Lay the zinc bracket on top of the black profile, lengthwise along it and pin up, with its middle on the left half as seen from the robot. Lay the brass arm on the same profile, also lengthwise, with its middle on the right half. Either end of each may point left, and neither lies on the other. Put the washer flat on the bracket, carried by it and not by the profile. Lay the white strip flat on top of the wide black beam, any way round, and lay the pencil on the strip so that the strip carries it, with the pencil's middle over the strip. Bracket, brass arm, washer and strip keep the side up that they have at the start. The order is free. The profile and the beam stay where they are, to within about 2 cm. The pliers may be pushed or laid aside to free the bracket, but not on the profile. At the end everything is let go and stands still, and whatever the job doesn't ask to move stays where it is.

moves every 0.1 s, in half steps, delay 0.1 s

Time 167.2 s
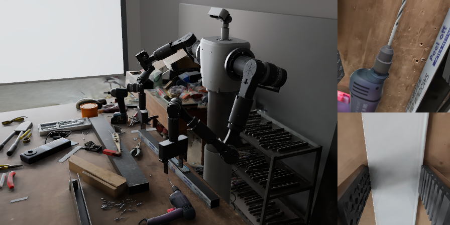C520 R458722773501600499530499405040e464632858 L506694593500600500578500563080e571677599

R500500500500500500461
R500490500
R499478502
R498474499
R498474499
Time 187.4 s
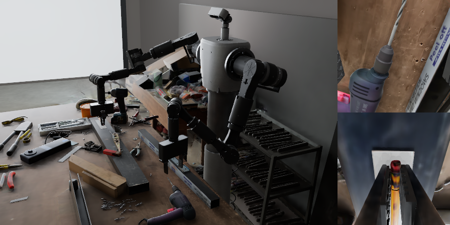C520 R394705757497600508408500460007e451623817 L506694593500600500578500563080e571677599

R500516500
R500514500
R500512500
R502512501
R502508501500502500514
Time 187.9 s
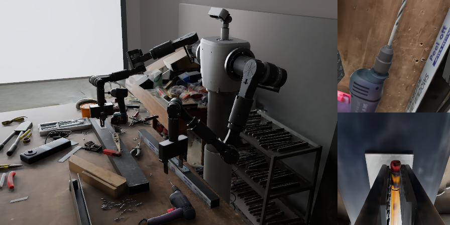C520 R394708757497600508408500460007e452624816 L506694593500600500578500563080e571677599

R500502500500502500513
R500500500500500500505
hold
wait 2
R500488500
R501476498
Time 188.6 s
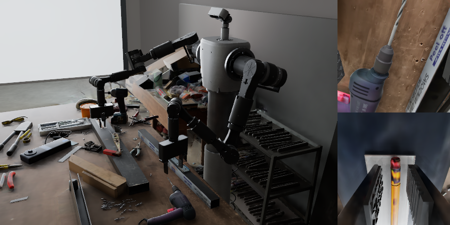C520 R394708758497600508408501460020e452624816 L506694593500600500578500563080e571677599

R500484500
R497482500500500500532
R499476502500500500532
R498484499500500500515
R497494500
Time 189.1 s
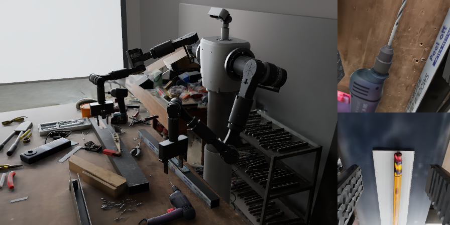C520 R394703757497600508408501460052e451622816 L506694593500600500578500563080e571677599

hold
hold
hold
R514502466499502502500e504508481
R552506385496508499500e515526427
R601508302492512497500e532542371
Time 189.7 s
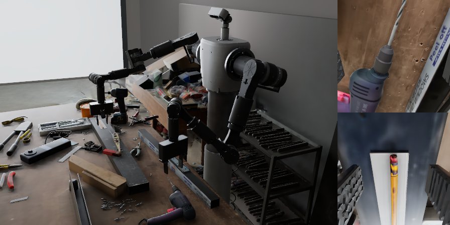C520 R397703749497600508406500465052e453624809 L506694593500600500578500563080e571677599

R639504261488512496500e551548345
R646496282487512494500e557540359
R607494355490508493500e545524405
R548496439e520510461
R511500488
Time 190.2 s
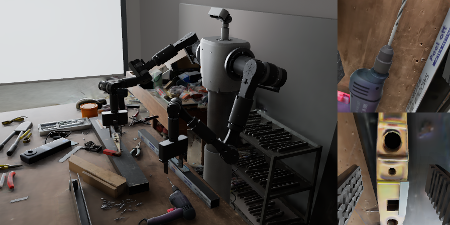C520 R425702705500600499404500473052e462631783 L506694593500600500578500563080e571677599

hold
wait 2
R499512502
R499522502500502500500
R500524503
R499524502500502500500
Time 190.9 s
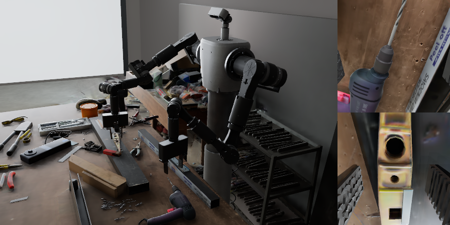C520 R424705706500600499403500475052e463632782 L506694593500600500578500563080e571677599

R499516502
R502512501
R500516500
R500510500500500500460
R502502501500500500460
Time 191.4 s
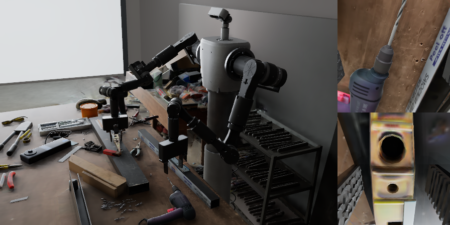C520 R424709706500600500403500476035e464634782 L506694593500600500578500563080e571677599

R503500500500500500465
R500502500500500500466
R500502500500500500466
R502502501500500500466
R500490500
R500478500
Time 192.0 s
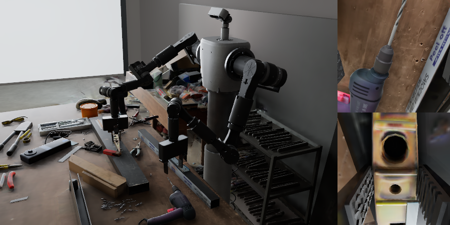C520 R424709706500600500403500476034e464634782 L506694593500600500578500563080e571677599

R498474499
R497472498
R498472499
R498472499
R498484499
